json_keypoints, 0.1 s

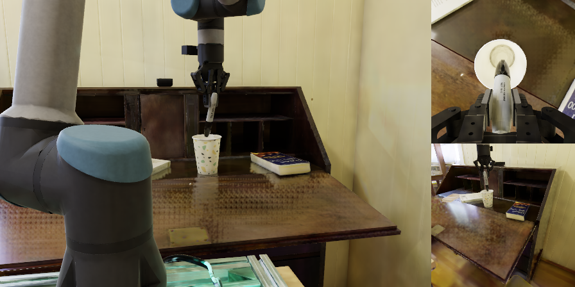R 536 -230 220, 0 0 -100, 53 -85 0, 19. Camera -480 -62 280, 97 -17 -18, -18 -98 0
{"arm": {"points": [535.9, -230.0, 339.6, 526.0, -213.4, 219.5, 546.7, -246.6, 219.6]}}

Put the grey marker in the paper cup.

{"arm": {"points": [535.9, -228.4, 322.5, 529.9, -219.4, 202.6, 540.5, -236.3, 202.4]}}
